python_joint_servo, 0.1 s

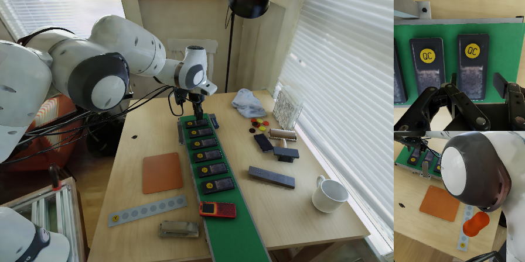R joints 11 53 14 -76 -15 127 51, 687 276 79, 0 -1 -100, 35 94 -1, 60. Camera 303 -359 679, 38 63 -68, 85 -53 -2
arm.servo_j([0.200, 0.928, 0.249, -1.329, -0.269, 2.218, 0.893])
arm.gripper.move(0.060)

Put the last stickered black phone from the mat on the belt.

arm.servo_j([0.176, 0.875, 0.261, -1.312, -0.252, 2.146, 0.853])
arm.gripper.move(0.059)
